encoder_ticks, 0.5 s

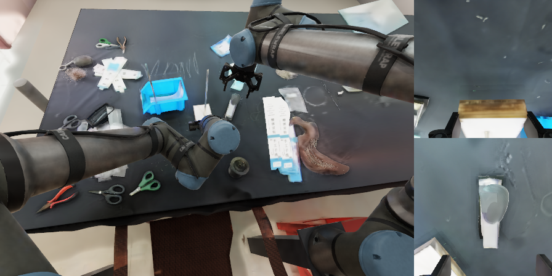R joints -64 -116 -88 -73 102 54, 583 -256 120, -19 10 -98, -48 -88 1, 87. L joints -138 -133 -93 -14 118 139, 508 -125 52, 63 0 -78, -1 100 -1, 69. Camera 124 -17 656, 45 -15 -88, -17 -98 8
1323,727,1041,1219,3203,2659,87,477,533,995,1889,3392,3635,69

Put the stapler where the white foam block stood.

1323,727,1041,1219,3203,2659,88,476,502,991,1921,3392,3634,58
